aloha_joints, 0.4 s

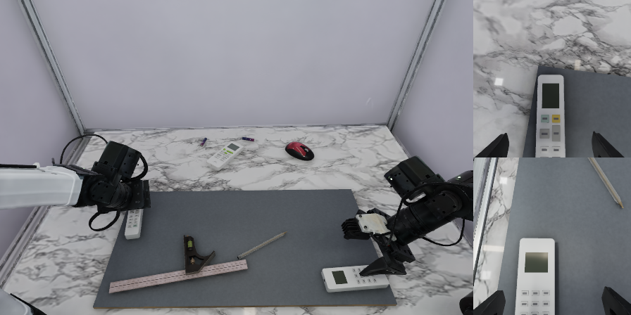R joints 26 65 32 -40 -34 -63, 153 -224 88, 0 61 -79, 100 5 4, 83. L joints -25 85 43 -15 -19 -27, 338 298 81, 61 7 -79, 12 -99 0, 69. Camera -186 36 656, 76 -2 -65, -3 -100 -1
[-0.442, 1.487, 0.752, -0.259, -0.333, -0.471, 0.73, 0.451, 1.129, 0.564, -0.691, -0.587, -1.102, 0.87]

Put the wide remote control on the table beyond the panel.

[-0.442, 1.487, 0.752, -0.259, -0.332, -0.471, 0.74, 0.455, 1.124, 0.529, -0.710, -0.615, -1.112, 0.86]
